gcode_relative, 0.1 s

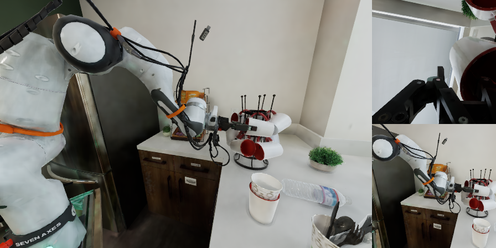R 757 -225 264, 62 -77 -14, 76 64 -14, 35. Camera 194 -479 446, 56 79 -26, 81 -59 -5

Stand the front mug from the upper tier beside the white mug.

G91 G1 X-0.2 Y0.2 Z0.4 A0.1 B-0.1 C0.1 S35.2
